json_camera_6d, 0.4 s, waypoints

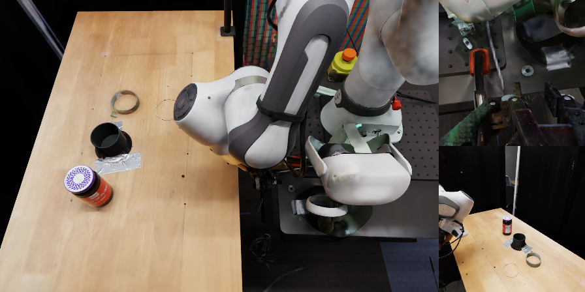R 144 72 706, 60 43 68, -13 89 -44, 32. Camera 725, -1 -46 -89
{"arm": {"position": [0.144, 0.072, 0.706], "rotation": [0.789, -0.174, -0.589, -0.135, 0.887, -0.442], "gripper": 0.032}}

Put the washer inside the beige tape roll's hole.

{"arm": {"position": [0.166, 0.087, 0.719], "rotation": [0.781, -0.169, -0.601, -0.150, 0.884, -0.444], "gripper": 0.032}}
